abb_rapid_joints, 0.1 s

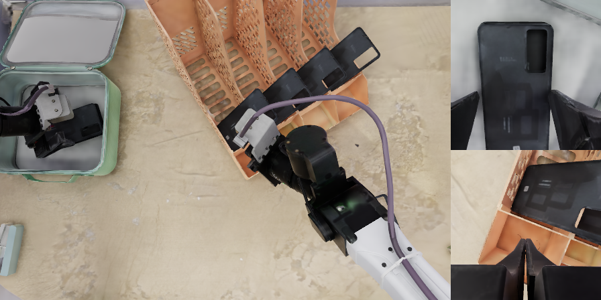R joints 30 101 64 -6 -17 -17, 374 -44 94, 45 60 -66, 80 -60 0, 0. L joints 19 131 104 -61 36 87, 445 378 36, 20 -55 -81, -94 -34 -1, 76. Camera 299 1 713, 13 2 -99, -1 -100 -2
T_ROB_R: MoveAbsJ [29.7,101.2,63.7,-5.9,-16.7,-16.5], vmax, fine, tool0;
T_ROB_R: g_MoveTo 0.3;
T_ROB_L: MoveAbsJ [18.7,130.6,104.1,-60.8,36.1,87.4], vmax, fine, tool0;
T_ROB_L: g_MoveTo 75.8;

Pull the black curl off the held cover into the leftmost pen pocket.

T_ROB_R: MoveAbsJ [29.7,101.2,63.7,-5.9,-16.7,-16.7], vmax, fine, tool0;
T_ROB_R: g_MoveTo 0.0;
T_ROB_L: MoveAbsJ [18.6,130.6,104.6,-61.1,36.1,87.6], vmax, fine, tool0;
T_ROB_L: g_MoveTo 59.5;
